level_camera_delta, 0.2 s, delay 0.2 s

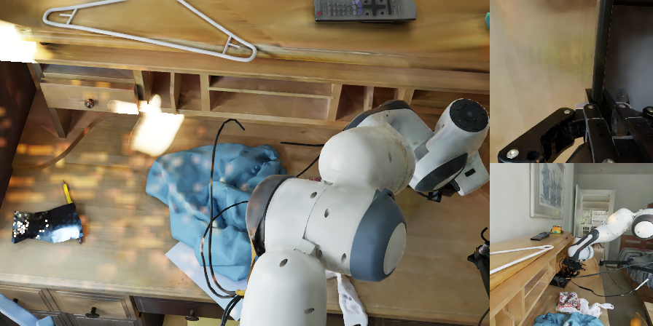R 406 1275 791, 5 98 18, 25 -19 95, 7. Camera 1352, 0 83 56, 100 0 0

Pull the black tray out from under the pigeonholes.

R480478447500501501493
